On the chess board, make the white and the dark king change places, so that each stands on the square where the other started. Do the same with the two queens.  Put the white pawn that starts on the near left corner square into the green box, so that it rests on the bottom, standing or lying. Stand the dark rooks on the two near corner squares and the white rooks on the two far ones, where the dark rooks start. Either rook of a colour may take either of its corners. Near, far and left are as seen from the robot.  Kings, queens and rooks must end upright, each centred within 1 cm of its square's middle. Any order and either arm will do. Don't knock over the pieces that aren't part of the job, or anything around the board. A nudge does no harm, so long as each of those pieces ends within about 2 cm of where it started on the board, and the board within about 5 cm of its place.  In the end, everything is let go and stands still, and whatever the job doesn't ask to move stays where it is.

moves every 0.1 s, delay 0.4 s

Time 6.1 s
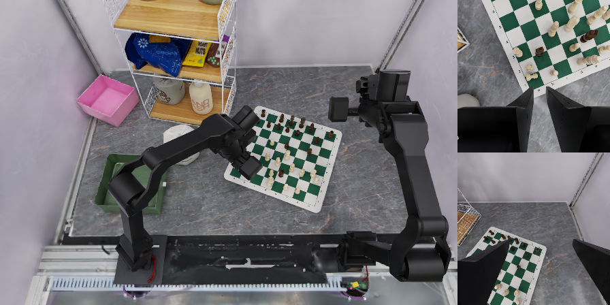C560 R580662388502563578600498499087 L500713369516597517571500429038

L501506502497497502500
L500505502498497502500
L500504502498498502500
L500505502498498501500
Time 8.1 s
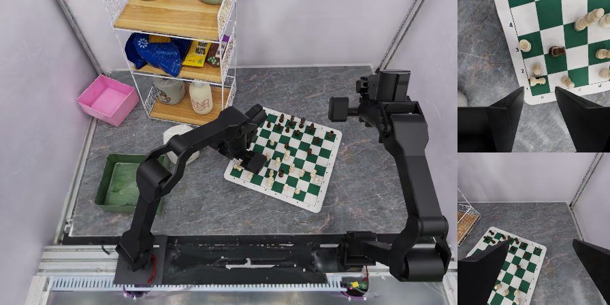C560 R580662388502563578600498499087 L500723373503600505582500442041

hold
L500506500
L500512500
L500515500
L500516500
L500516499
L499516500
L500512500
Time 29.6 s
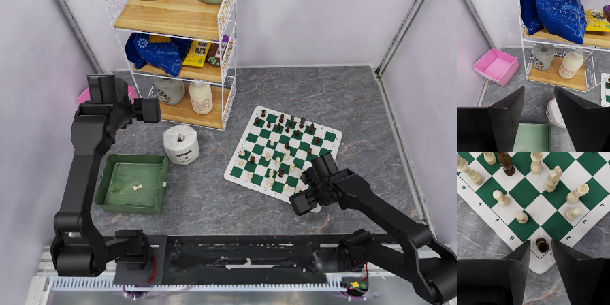C560 R557729346487594530591500541028 L427665390499564576600500502039

R500493501
R500498501
hold
hold
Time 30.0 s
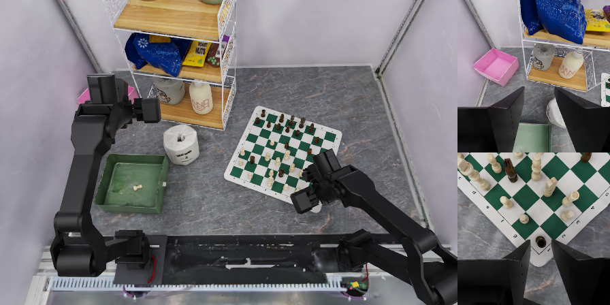C560 R557723346487594530591500541028 L427665390499564576600500502039

R501499506500503501500
R503496522500510501500
R507496539500518500500
R511498550501523500500
R513501548501523500500
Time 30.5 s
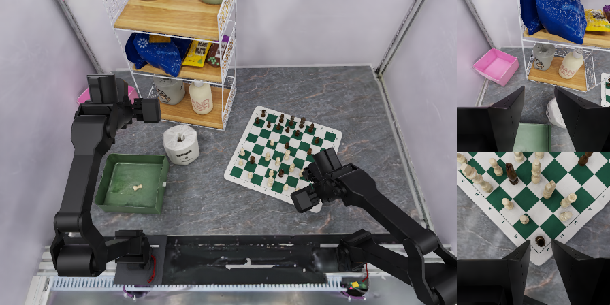C560 R557722346487594530592500540028 L427665390499564576600500502039

R510503533501516500500
R504502515500507500500
R501501503
hold
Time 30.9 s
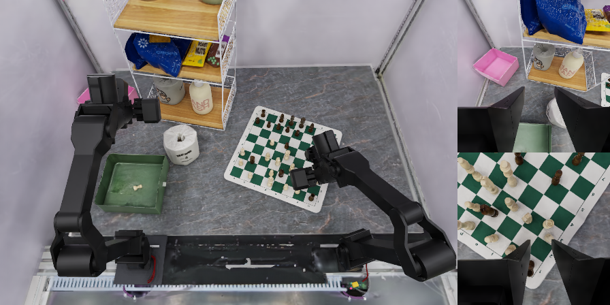C560 R561721364495594533599500513028 L427665390499565576600500502039

hold
hold
hold
R500507499
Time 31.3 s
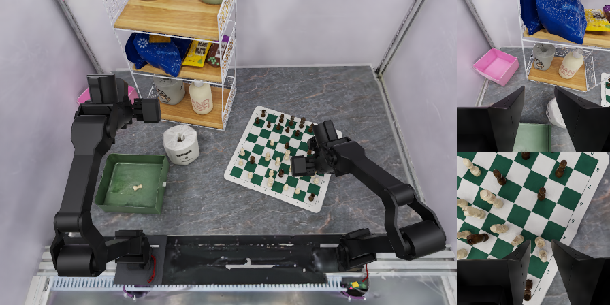C560 R562722368497594533600500507028 L427665390499565576600500502039

R501512499
R501514499
R500512499
R500510499
R500508499
R500507500
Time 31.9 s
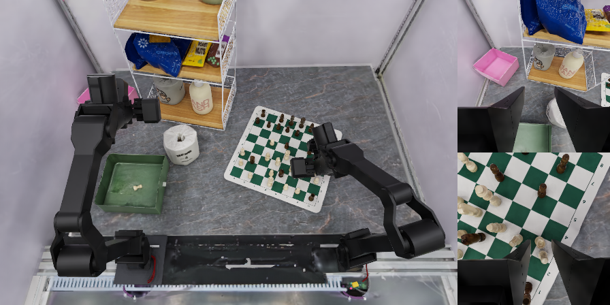C560 R562725367498594533600500507028 L427665390499565576600500502039

R500505500500500500489
R500504500500500500489
R500502500500500500490
R500501499500500500492
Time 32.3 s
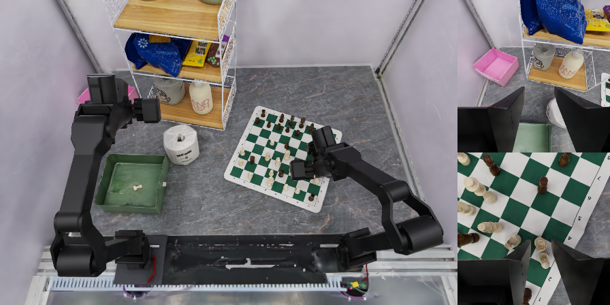C560 R562729367498594533600500507028 L427665390499565576600500502039

hold
hold
hold
hold
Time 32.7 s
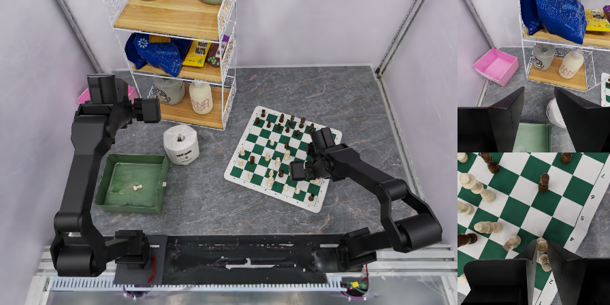C560 R562730367497594533600500507011 L427665390499565576600500502039

R500497500
R500493500
R500487501
R500485500
R500484500
R500486501
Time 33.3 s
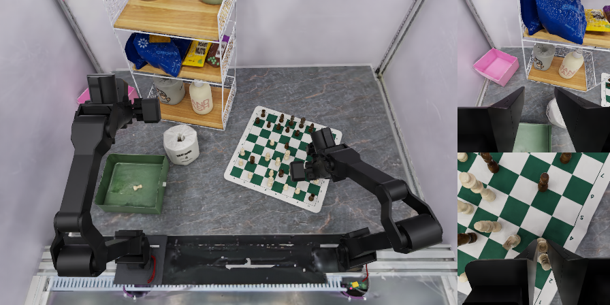C560 R562729367498594533600500507011 L427665390499564576600500502039

R499492501
R499497500
hold
hold
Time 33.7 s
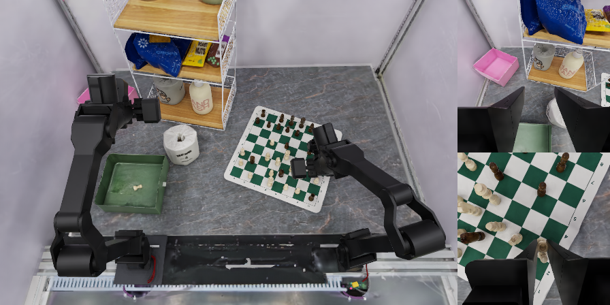C560 R562723367498594533600500507011 L427665390499564576600500502039

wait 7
R502499505
R506496521500501500500
R512494540500503500500
R520495555500504500500
R528499562500505500500
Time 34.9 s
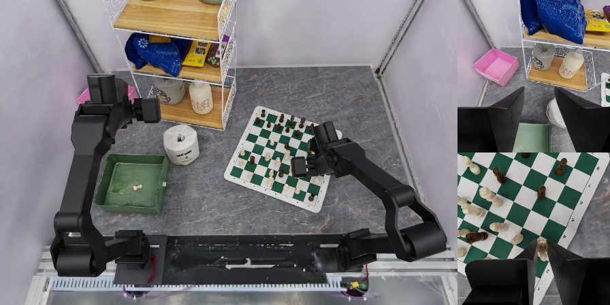C560 R562722368498594534600500507011 L427665390499564576600500502039

R535503563500505500500
R538508556501504500500
R534509544501503500500
R523507527
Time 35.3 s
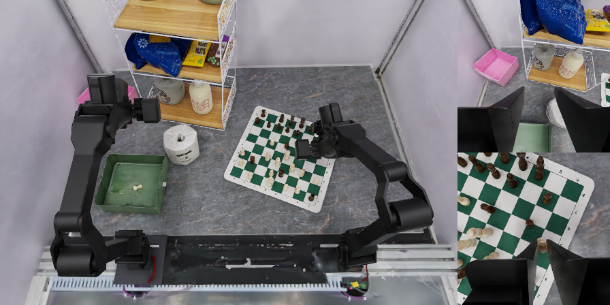C560 R569721387500594533600500501011 L427665390499564576600500502039

R510503511
R502502502
hold
hold
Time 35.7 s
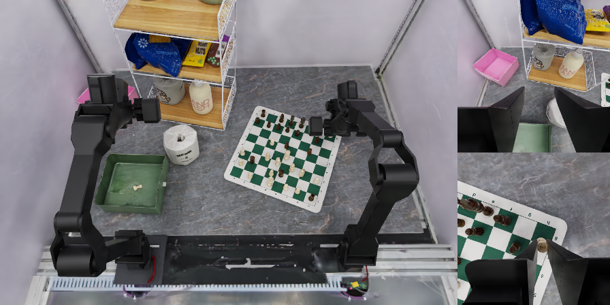C560 R582724404501594534600500497011 L427665390499564576600500502039

hold
R499505500
R499510500
R499511500
R499509499
R500506499
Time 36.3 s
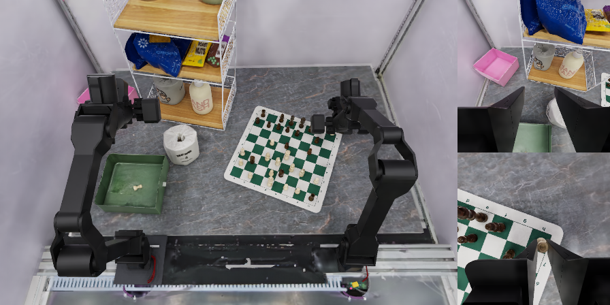C560 R583725406501594534600500497011 L427665390499564576600500502039

R500505500
R500504500
R501502500500501500517
R501502499499501500517
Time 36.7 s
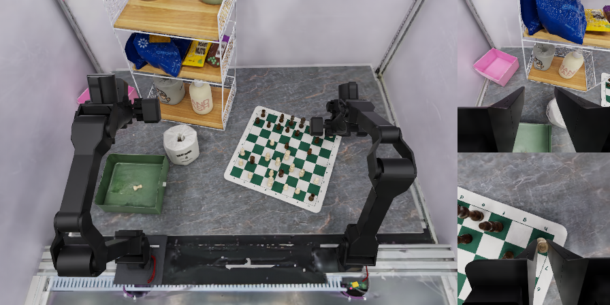C560 R583728406501594534600500497011 L427665390499565576600500502039

R500500500500501500511
hold
hold
hold
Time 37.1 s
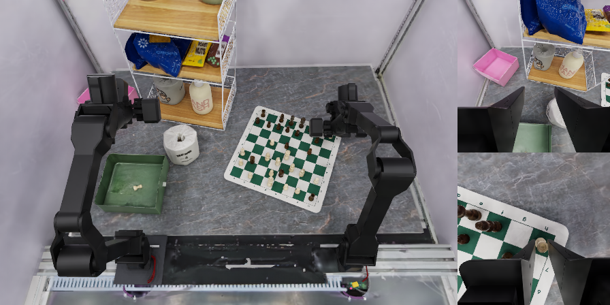C560 R583729406501594534600500497030 L427665390499565576600500502039

hold
R500496500
R500492501
R500487500
